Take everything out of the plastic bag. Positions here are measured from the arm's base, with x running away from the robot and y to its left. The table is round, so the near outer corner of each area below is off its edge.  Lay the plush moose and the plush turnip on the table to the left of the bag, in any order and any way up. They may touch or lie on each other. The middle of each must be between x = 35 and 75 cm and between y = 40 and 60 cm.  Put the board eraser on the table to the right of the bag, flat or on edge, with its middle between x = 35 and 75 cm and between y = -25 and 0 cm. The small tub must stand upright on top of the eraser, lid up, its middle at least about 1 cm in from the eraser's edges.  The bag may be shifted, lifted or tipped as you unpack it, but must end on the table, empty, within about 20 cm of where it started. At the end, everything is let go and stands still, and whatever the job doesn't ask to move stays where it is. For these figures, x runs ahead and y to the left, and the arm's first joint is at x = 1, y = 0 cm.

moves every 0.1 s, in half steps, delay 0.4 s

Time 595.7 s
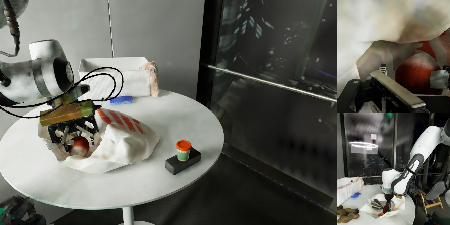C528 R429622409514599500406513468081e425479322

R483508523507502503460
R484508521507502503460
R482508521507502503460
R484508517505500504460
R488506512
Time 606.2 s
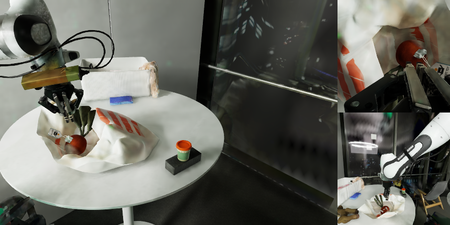C528 R422597412512599503405512471002e403476304

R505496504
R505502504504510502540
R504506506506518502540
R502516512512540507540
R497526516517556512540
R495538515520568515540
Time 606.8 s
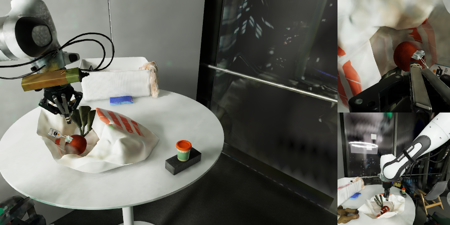C528 R422597411512599502405512471002e404476305

R496544514521574516540
R497552512520570515540
R497556512518564514532
R497570512512544512522
R499582513508526508513
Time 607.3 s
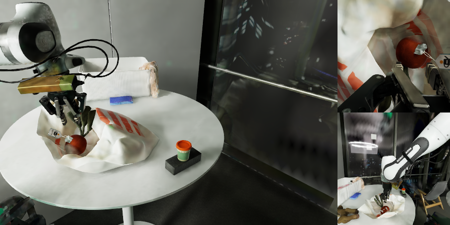C528 R422600414509599507400509500045e405476307

R501592513505512504500
R497598516504506506500
R491588516502502510500
R487576514502502512500
R489556515502502510500
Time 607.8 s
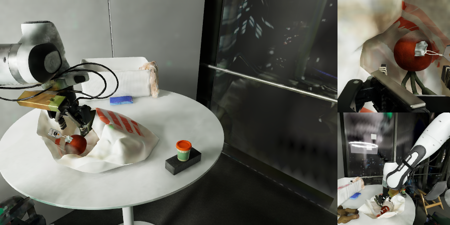C528 R423610415508599512405504531081e412476313

R490540518503500508500
R491526516
R492516514
R493508512502500501460
R495502511503500499460
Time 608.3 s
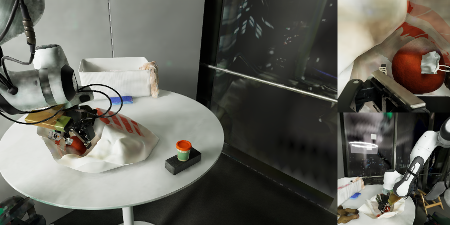C528 R424625416506599512406501533081e430480324

R496500509503500499460
R497500507503500499460
R498502504503500499460
R498502504502500501460
R499500502500500500460
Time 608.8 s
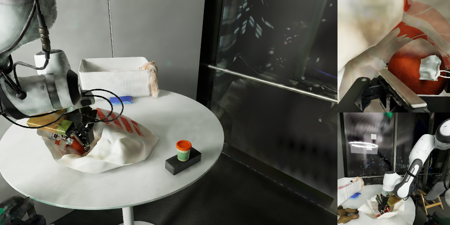C528 R423627417504599513406500533062e434482328

hold
hold
hold
hold
hold
